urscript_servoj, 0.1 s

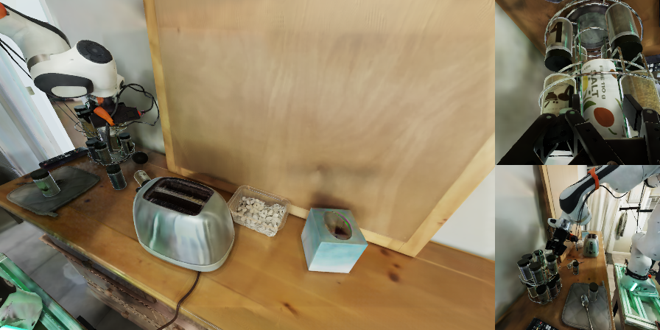R joints 4 -9 11 -136 55 138 -94, 507 236 197, 20 60 -77, -95 32 0, 51. Camera 107 -561 542, 74 34 -58, 46 -89 7
servoj([0.0745, -0.1566, 0.1927, -2.3800, 0.9636, 2.4006, -1.6348])
rq_move(108)

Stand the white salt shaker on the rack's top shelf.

servoj([0.0704, -0.1714, 0.1837, -2.3823, 0.9536, 2.3833, -1.6303])
rq_move(107)
